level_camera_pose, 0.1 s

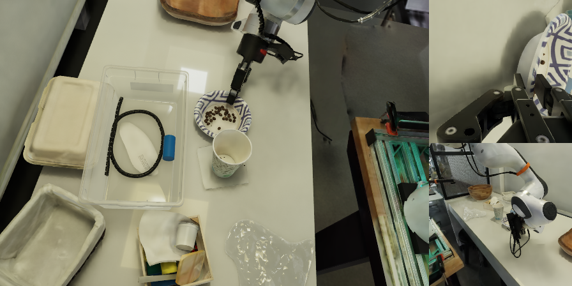R 159 723 518, -30 64 -71, -25 -77 -59, 21. Camera 751, 14 88 46, 99 -15 0
R540681379470564429475423441021

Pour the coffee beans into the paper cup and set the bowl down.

R540681379470564430474424441020
